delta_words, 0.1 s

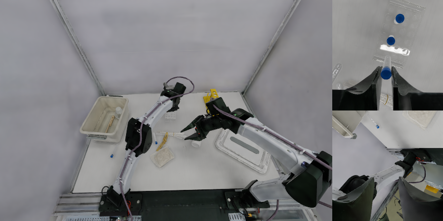R 83 571 321, -70 70 14, 46 59 -66, 33. L 13 683 572, -15 77 61, 97 0 24, 11. Camera 802, -1 77 63, 100 2 0

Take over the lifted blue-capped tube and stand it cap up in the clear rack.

R right 0 tipaway 0 open 1 L left 3 down 7 away 1 tipaway 0 close 11
